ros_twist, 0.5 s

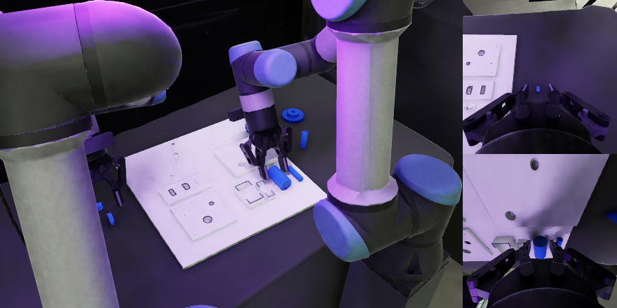R 341 -207 35, -47 7 -88, -14 -99 0, 44. L 474 168 57, -47 6 -88, 12 99 0, 43. Camera -272 427 835, 59 -48 -65, -63 -77 0

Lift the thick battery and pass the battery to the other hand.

right_twist: {linear: {x: -0.002, y: 0.000, z: -0.001}, angular: {x: 0.00, y: 0.00, z: 0.00}}
right_gripper: {position: 0.004}
left_twist: {linear: {x: 0.000, y: 0.000, z: 0.000}, angular: {x: 0.00, y: 0.00, z: 0.00}}
left_gripper: {position: 0.043}
